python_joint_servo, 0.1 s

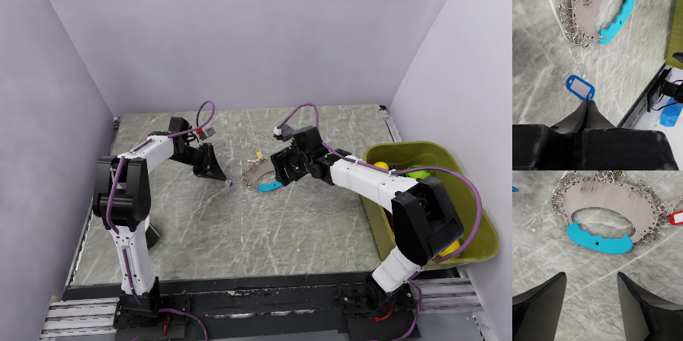R joints 28 94 63 -15 -8 -3, 365 -86 125, 54 45 -71, 59 -81 -6, 54. L joints -9 120 87 -39 48 -8, 390 115 90, 8 -77 -64, -20 -64 74, 2. Camera -141 19 881, 57 -2 -82, -6 -100 -2
right.servo_j([0.481, 1.643, 1.104, -0.255, -0.148, -0.048])
right.gripper.move(0.054)
left.servo_j([-0.152, 2.102, 1.520, -0.685, 0.834, -0.136])
left.gripper.move(0.002)

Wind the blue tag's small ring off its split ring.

right.servo_j([0.505, 1.727, 1.312, -0.556, 0.032, 0.134])
right.gripper.move(0.055)
left.servo_j([-0.087, 1.993, 1.495, -0.843, 0.876, -0.050])
left.gripper.move(0.000)
